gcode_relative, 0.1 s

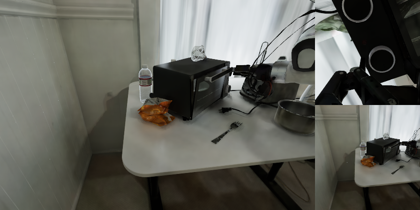R 690 168 162, 83 52 -18, -42 81 40, 61. Camera 18 666 366, 87 -16 -46, -18 -98 1

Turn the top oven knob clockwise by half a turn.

G91 G1 X0.0 Y0.0 Z0.0 A0.0 B0.0 C0.0 S61.6
